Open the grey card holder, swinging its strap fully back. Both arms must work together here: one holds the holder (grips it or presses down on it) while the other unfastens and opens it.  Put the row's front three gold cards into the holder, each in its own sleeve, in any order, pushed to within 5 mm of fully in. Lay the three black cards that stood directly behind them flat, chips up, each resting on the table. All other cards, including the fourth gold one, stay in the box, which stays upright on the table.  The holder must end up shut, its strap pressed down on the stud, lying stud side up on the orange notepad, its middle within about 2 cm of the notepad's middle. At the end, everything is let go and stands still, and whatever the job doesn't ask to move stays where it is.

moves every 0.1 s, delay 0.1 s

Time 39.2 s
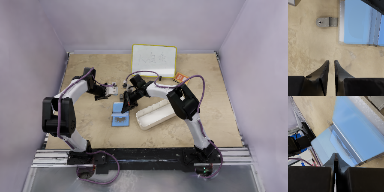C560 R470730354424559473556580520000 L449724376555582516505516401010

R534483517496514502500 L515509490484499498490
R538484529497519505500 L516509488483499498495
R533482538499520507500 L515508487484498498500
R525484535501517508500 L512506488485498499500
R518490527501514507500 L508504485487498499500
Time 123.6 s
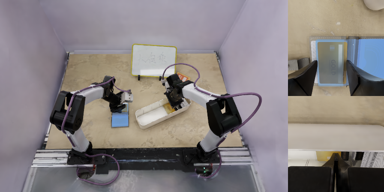C560 R545732365488596524590500543000 L469736364556583501506497400055

R498516498498502499500
R498515499498502499500
R498515499
R498513498498502499500
R499511498497502498500
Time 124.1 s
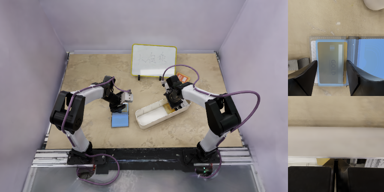C560 R545734366488596525591500542000 L469736364556583501506497400055

R499509498498502498500
R499509498497502498500
R498508498498502499500
R498507498
R499505499
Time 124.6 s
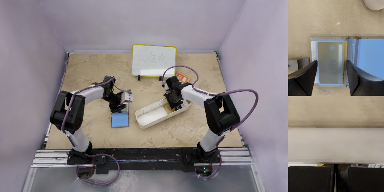C560 R545736365489596524591500541000 L469736364556583501506497400055

R499504499
R499504499
R499504499
R497504498
R495504498
R493504497
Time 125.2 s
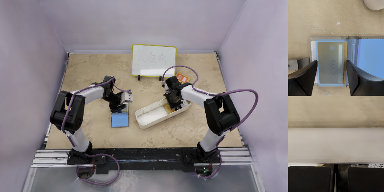C560 R545736365489596525591500540000 L469736364556583501506497400055

R491504495
R488504494
R485504493
R484504492497499502500
R484504492497499502500
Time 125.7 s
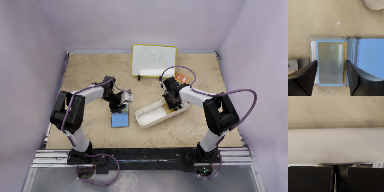C560 R543736364492596526591497541000 L469736364556583501506497400055

R487504493497500502500
R487505492496500502500
R486505492496500502500
R487505492496500502500
R488505492496499503500
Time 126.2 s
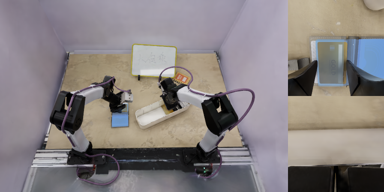C560 R540736364493596527591495541000 L469736364556583501506497400055

R490505493496500503500
R492505493496500503500
R493505494496499503500
R493505494496499503500
R493505494496499503500
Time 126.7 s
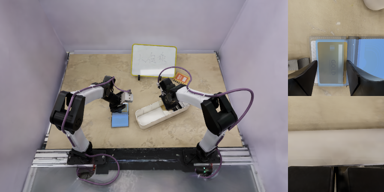C560 R540736364493596527592496540000 L469736364556583501506497400055

R493505494496499503500
R493505494496499503500
R490505492496499503500 L500498500500500500506
R487505490496499503500 L500495500
R484506489496499503500 L500491500500500500514
R483506488496499503500 L500487500500500500506
R485506489496499502500 L501481501500500500507
R487506490496500502500 L501476504
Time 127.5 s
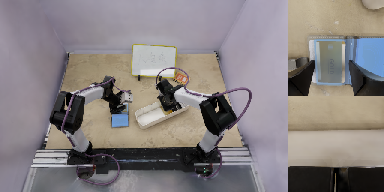C560 R536736362491596526591497541000 L469736363556583500506496400064

R487506491497500501500 L499474492500500499500
R487506491497500501500 L495475478499499499500
R486507491497500501500 L492481463497500500500
R485507490497500501500 L489490453494500500500
R483507489496500501500 L489505452492500500500
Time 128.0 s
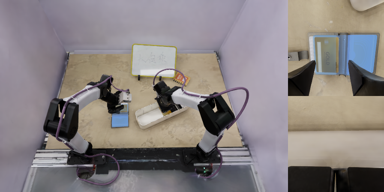C560 R533737360491596527591497541000 L467727358557582502506498400063

R482506488496500501500 L490517453491499500500
R479506488496500501500 L495520467493499499500
R479505487496501501500 L500518483496499499500
R476505487497501501500 L505512499
R474504487497501501500 L506509504501500497500
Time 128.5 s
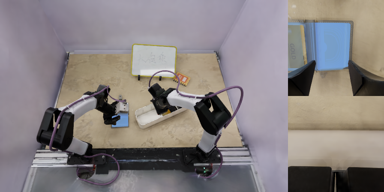C560 R525737357491596526591497542000 L463733344555583496506491401063

R472504485497501501500 L505508502
R473504486497501501500 L504507500
R479504488497501501500 L504506499498499498500
R483504489496502501500 L504505499497499498500
R500500500500500500500 L500500500500500500500
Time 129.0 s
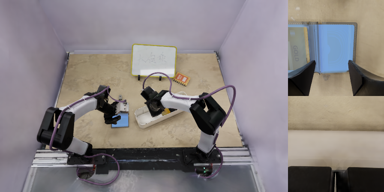C560 R518737354491596527590497543000 L464734345556583498506493400063

R500500500 L500500500
R503500500
R502500500
R502496499
R503493498
R506486501501499502500
R509479503503500505500
R521473509505499506500
R529469513507499506500
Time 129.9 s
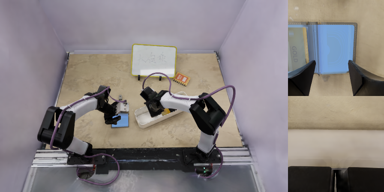C560 R518737353490596527591498542000 L464734345556583497506492400063

R531470519508499505500
R521478516507498504500
R517486511504497502500
R517491509503496501500
R518492509502497501500
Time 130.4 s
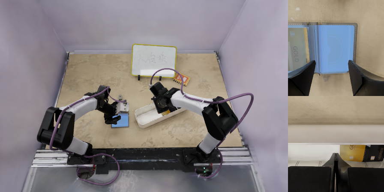C560 R527731357486594531591500541000 L464734345556583498506493400063

R518490510503498501500
R515489509503498502500
R512489508503497502500
R512489508503497502500
R512490508504497502500
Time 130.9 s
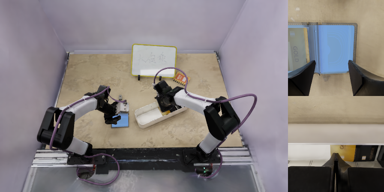C560 R532731360486594530591500541000 L464734345556583498506493400063

R512490507504498502500
R509490506504498502500
R505489506503498502500
R503489505503498502500
R503489504503498502500
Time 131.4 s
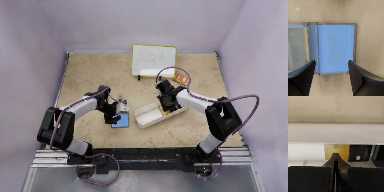C560 R534731360486594531591500541000 L464734345556583498506493400063

R503489505503498502500
R503489505503498501500
R503490504503499501500
R502493503
R501496501
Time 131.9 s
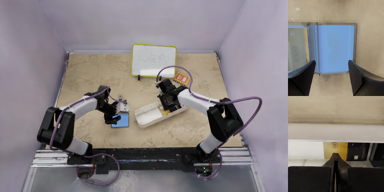C560 R534729361485593533591500542000 L464734345556583498506493400063

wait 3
R496507497
R493512496500502500500
R493513496
R493517496
R492519496
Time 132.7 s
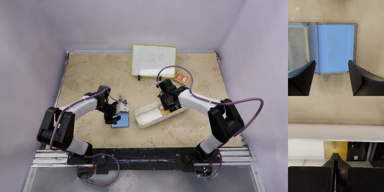C560 R534729361484593534591501542000 L464734345556583498506493400063

R493520496
R494521497
R496520498
R497519499
R497516499
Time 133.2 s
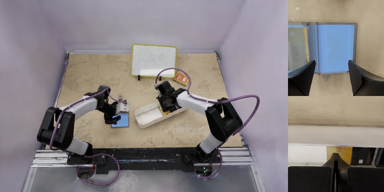C560 R532733361483593534591501542000 L464734345556583498506493400063

R498516498
R498516498
R499516498
R499515497
R499512498
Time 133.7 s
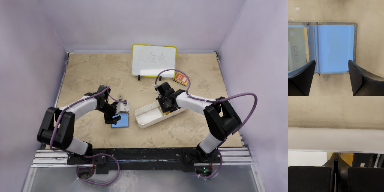C560 R532735361483593534591502542000 L464734345556583498506493400063

R499511498
R500510498
R500511497
R500510497
R501506498
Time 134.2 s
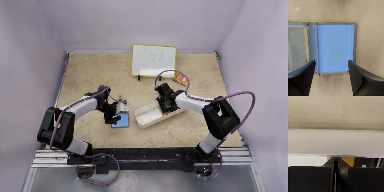C560 R532736360483593534591501542000 L464734345556583498506493400063

R501505499
R501505499
R501504498
R499504497
R497504496
R494505494
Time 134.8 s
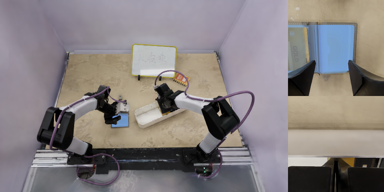C560 R532736360485592535591500540000 L464734345556583498506493400063

R491505493
R487505491
R485505490497499501500
R482505489496499502500
R480505488495499502500
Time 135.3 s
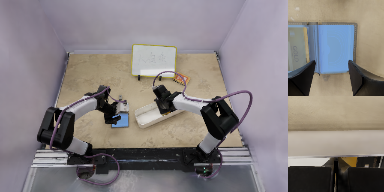C560 R530737360488591539592495540000 L464734345556583498506493400063

R482505488495499503500
R483505488494499503500
R486505488494499502500
R488504489494499502500
R486503488494499502500
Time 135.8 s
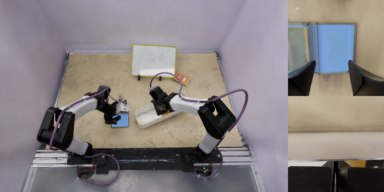C560 R526737359487591539592496540000 L464734345556583498506493400063

R485503488494499502500
R485503487494499502500
R488503488494499502500
R491504489494499502500
R493504490494498502500
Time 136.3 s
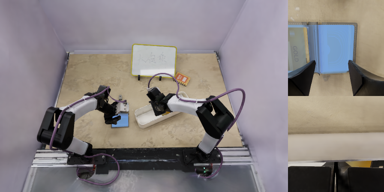C560 R523737358488591540592496539000 L464734345556583498506493400063

R493504490494498502500
R493504490494498502500
R493504490494498502500
R493504490494498502500
R493504490494498502500
R498498494494498502500
R502493498494498502500
R507485500494498502522
R511477501494497502522
R517475504496497499540
R519472507499497498530
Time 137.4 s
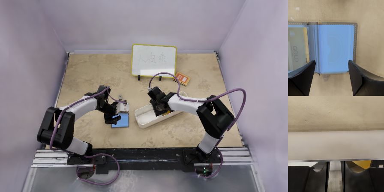C560 R525737357488593535592498539023 L464734345556583498506493400063

R516471510501497499523
R512472510502497500507
R511476510502497501519
R509479509502497501519
R509480509502497502514
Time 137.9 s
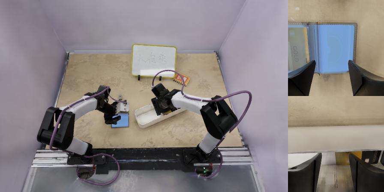C560 R531734359491594534592495539067 L464734345556583498506493400063

R508482508502497502500
R507482507502497502500
R506485506502497503500
R505488504501497503500
R503488504501497503500
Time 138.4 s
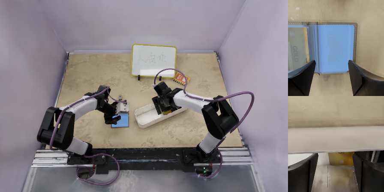C560 R533734361492594534592494539067 L464734345556583498506493400063

R502488502501497503500
R500488502501497503500
R500488502501498503500
R500488502501498503500
R500488502502498503500
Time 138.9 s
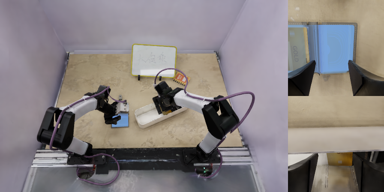C560 R534734361491594534592494540067 L464734345556583498506493400063

R500489502502498502500
R500491501
R501497499
R501500499
R502501499
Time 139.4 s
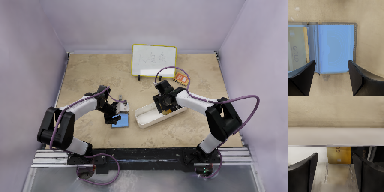C560 R534731362488592536591496541067 L464734345556583498506493400063

R501501499
hold
hold
hold
hold
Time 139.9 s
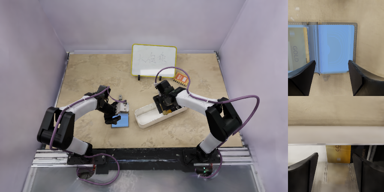C560 R534731362488593535591496542067 L464734345556583498506493400063

R502503501500501500495
R504505501500501500495
R507507502
R506507501
R504509500
R501510500
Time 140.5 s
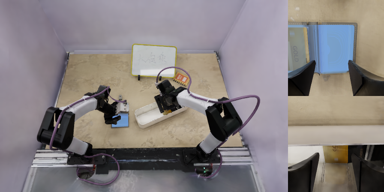C560 R536731362490593535591495540063 L464734345556583498506493400063

R500511501
R500511501
R499510501
R499508502
R499508501
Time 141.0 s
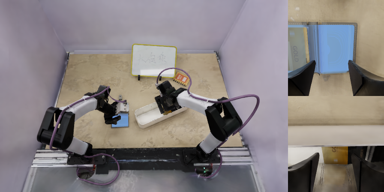C560 R536733362489593535591495540063 L464734345556583498506493400063

R499508501
R500508500
R500507500
R500505500
R500502501
